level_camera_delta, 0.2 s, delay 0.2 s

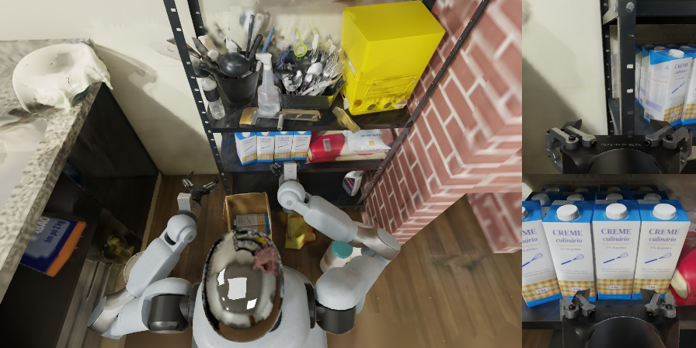R 78 979 707, -4 50 86, 100 1 4, 77. L -252 960 636, 13 26 96, 99 1 -13, 102. Camera 1483, -2 84 54, 100 2 0

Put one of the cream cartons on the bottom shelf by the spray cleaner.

R462475512500502500501
